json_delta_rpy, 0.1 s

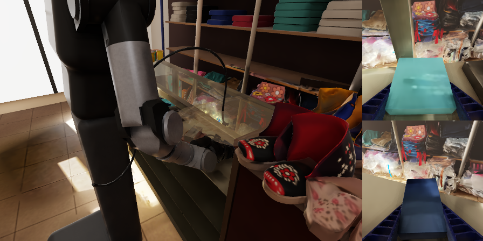R 430 -199 17, 91 31 -29, 33 -95 0, 61. L 453 378 17, 94 -13 -30, -14 -99 1, 90. Camera -163 -675 553, 50 72 -49, 82 -57 0

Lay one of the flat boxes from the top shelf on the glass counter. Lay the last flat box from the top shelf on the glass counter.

{"right": {"rotation": {"roll": -0.1, "pitch": 0.2, "yaw": 0.0}, "grip": 0.19}, "left": {"position": {"x": -0.4, "y": 0.9, "z": 0.9}, "grip": 0.48}}
